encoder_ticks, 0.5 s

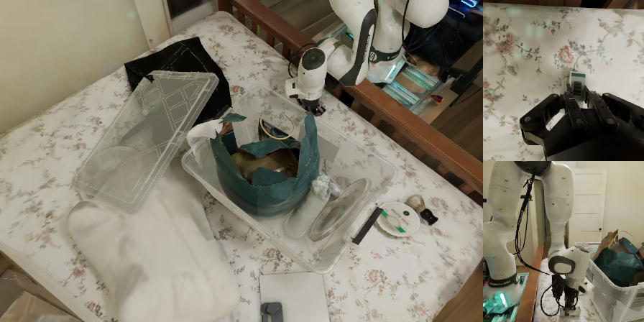R joints -12 21 0 -160 -12 171 -2, 295 -50 26, -18 1 -98, -5 100 1, 24. Camera 1008 339 1123, -30 -33 -89, -74 67 0
1914,2292,2051,227,1914,3988,2031,24

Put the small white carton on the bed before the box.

1946,2317,2021,240,1890,4014,2061,50
